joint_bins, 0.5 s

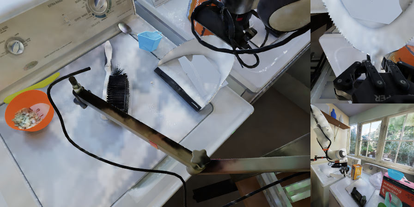R joints 17 8 13 -136 -30 138 119, 201 -446 64, -28 -12 -95, 41 -91 -1, 26. Camera 566 -62 533, -13 -44 -89, -96 28 0

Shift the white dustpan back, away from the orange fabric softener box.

127 128 129 128 128 128 128 1
